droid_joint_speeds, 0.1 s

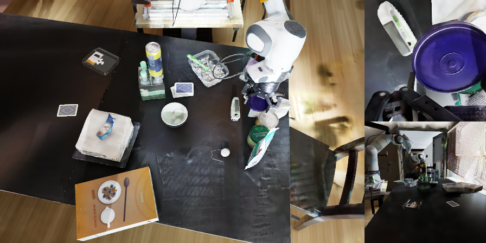R joints 14 47 10 -86 -24 138 67, 702 259 142, 19 -8 -98, 47 88 1, 84. Camera 1186 -33 950, -46 0 -89, -1 100 0

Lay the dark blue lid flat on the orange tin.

[0.09, 0.25, 0.00, 0.44, 0.01, -0.20, 0.00, 0.51]
